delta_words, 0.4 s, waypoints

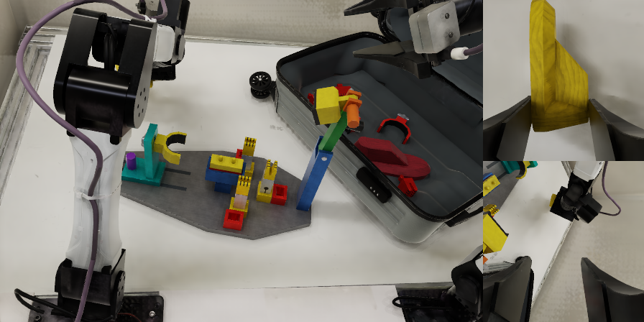R 198 311 504, -87 48 4, -44 -82 37, 53. L -144 627 755, -42 63 65, 90 20 40, 54. Camera 710, 10 76 64, 99 -13 0

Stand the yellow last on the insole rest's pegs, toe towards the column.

R left 43 down 17 near 1 tipaway 1 ccw 2 open 1 L right 89 up 134 near 43 tipaway 3 cw 17 tipright 16 close 40
